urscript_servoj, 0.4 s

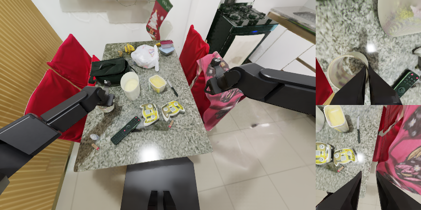R joints -59 53 81 -116 -72 -42 57, 539 -218 218, 39 14 -91, 34 -94 1, 34. L joints 23 -44 -43 89 53 23 -65, 538 318 67, 25 -3 -97, -10 -99 1, 5. Torso joints 53. Base. Camera 218 24 594, 52 1 -86, 2 -100 0
servoj([-1.0379, 0.9262, 1.4204, -2.0195, -1.2583, -0.7395, 0.9964]) # right
rq_move(168) # right
servoj([0.4101, -0.7759, -0.7570, 1.5588, 0.9254, 0.4023, -1.1405]) # left
rq_move(242) # left
set_torso([0.053])
set_base([0.000, 0.000, 0.0000])

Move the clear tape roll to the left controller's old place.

rq_move(164) # right
servoj([0.4781, -0.7726, -0.7570, 1.4556, 0.9390, 0.3365, -1.1474]) # left
rq_move(255) # left
